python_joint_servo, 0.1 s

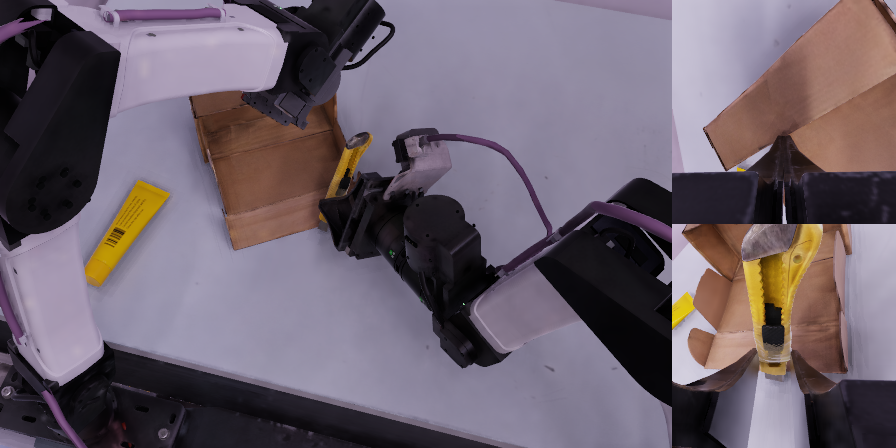R joints 54 122 46 64 8 29, 303 110 53, 67 71 -19, 59 -67 -44, 25. L joints -27 106 73 -31 -39 -5, 395 228 99, 58 41 -70, -2 -86 -52, 0. Camera -112 3 723, 49 13 -86, 25 -97 0
right.servo_j([0.942, 2.130, 0.811, 1.125, 0.133, 0.500])
right.gripper.move(0.025)
left.servo_j([-0.463, 1.852, 1.273, -0.543, -0.674, -0.089])
left.gripper.move(0.000)

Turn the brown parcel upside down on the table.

right.servo_j([0.925, 2.146, 0.805, 1.127, 0.128, 0.482])
right.gripper.move(0.000)
left.servo_j([-0.436, 1.886, 1.298, -0.487, -0.685, -0.043])
